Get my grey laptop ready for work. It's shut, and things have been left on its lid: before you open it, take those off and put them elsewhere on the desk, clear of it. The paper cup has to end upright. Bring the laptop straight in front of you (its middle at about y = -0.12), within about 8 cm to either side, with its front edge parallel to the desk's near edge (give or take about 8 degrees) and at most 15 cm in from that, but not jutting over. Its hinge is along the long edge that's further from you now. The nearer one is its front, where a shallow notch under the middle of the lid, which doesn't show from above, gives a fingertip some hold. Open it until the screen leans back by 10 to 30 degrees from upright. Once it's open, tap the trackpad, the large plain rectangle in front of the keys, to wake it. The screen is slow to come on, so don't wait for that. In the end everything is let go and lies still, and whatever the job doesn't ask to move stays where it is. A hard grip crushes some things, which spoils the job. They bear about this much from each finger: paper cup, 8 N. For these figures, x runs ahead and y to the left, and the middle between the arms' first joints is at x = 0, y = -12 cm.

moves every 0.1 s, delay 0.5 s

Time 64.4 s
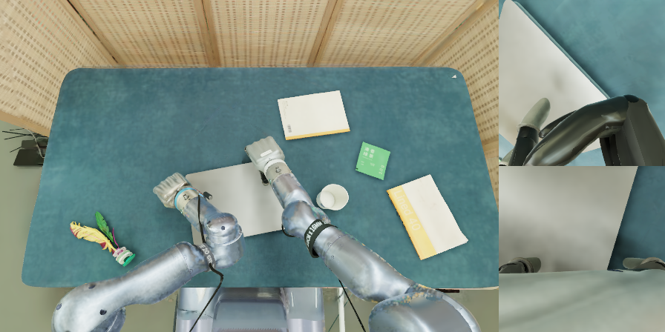C576 R505672292481594472457518589090e546570223 L456671270540591493426537557078e446585221

R499507494 L510503499
R499507494 L510503499
R500500500500500500500 L510503499
R500500500 L510503499
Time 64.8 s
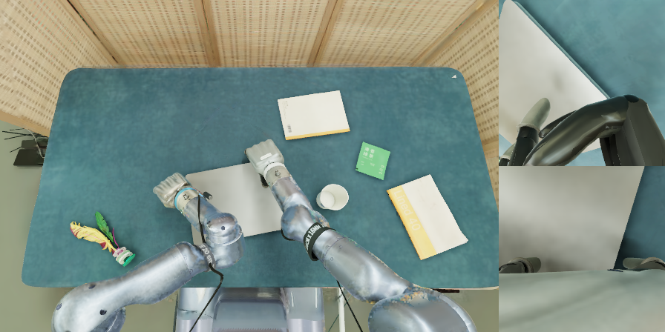C576 R504674290481594472457518589090e546572223 L456671270540591493426537557078e446585221

R499501498 L510503499
R500501498 L510503499
R500498496 L503501497
R501497494 L495499496
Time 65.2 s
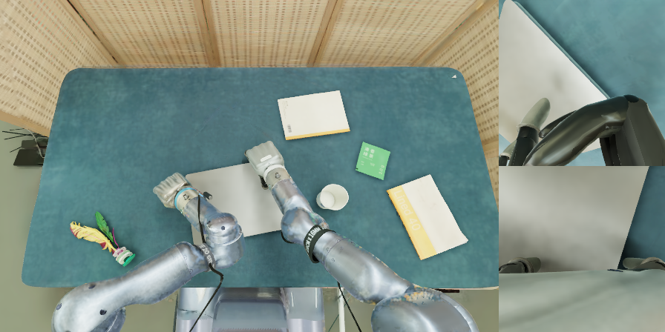C576 R505674290481594472457517589090e547572223 L456671270540591493426537557079e446585221

R501499491 L491495495499511499500
R501501490 L488490496499521500500
R499502488499500500500 L489487499500528501500
R499502487 L492487499501532501500
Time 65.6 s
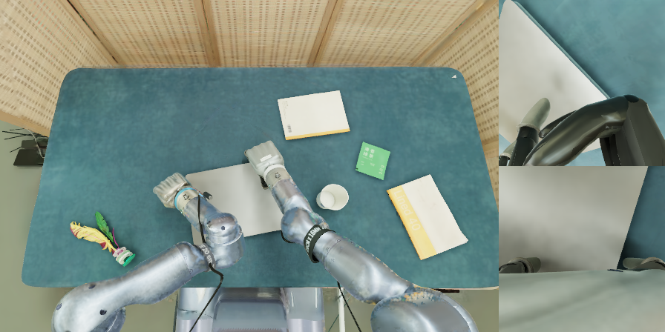C576 R505674289481594472457517589090e547572223 L456671269540591493426537557079e445585221

R502501483496500499500 L499490497501533500500
R504500478493500498500 L501492495500533500500
R505500475492499498500 L506496492500533500496
R505501474492499497500 L508498491500533500500
